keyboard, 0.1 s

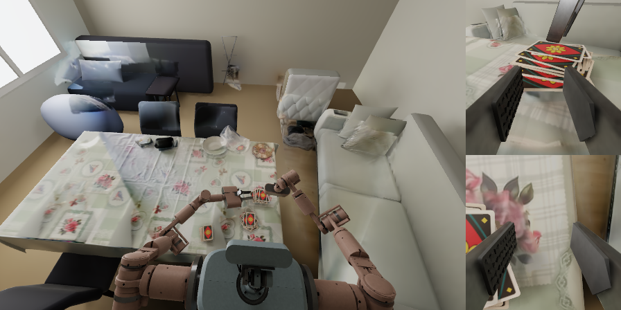R 292 1146 652, 8 94 34, 98 -2 -18, 50. L 130 1145 645, 93 26 24, 25 0 -97, 36. Camera 1199, 1 75 66, 100 -1 0

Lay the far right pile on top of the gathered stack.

R> a3 r1 s6 z2 L> a3 s6
